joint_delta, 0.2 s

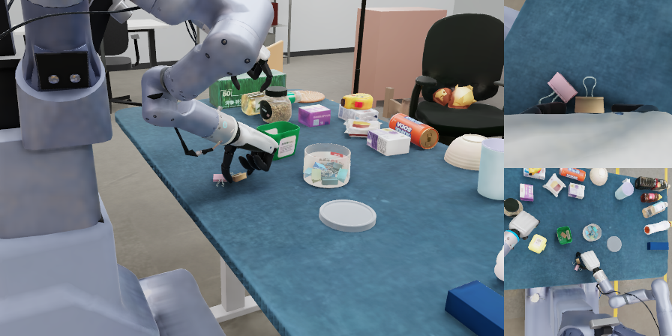R joints 59 -110 10 -99 -26 73 -56, 314 13 11, -21 47 -86, 91 42 0, 51, tips -21 91 123, -37 133 142, -32 79 89, -45 82 71, -59 81 57. L joints -25 -72 -54 -75 32 -20 71, 448 288 130, -19 -20 -96, 83 -55 -5, 54, tips -2 89 127, 14 135 146, 18 81 91, 33 83 75, 50 82 65. Camera -15 -868 413, 35 86 -38, 93 -38 0

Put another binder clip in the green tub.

R500500500500500500500505t500501499i500500500 L500500500500500500500504t500501499i500500500m500500500
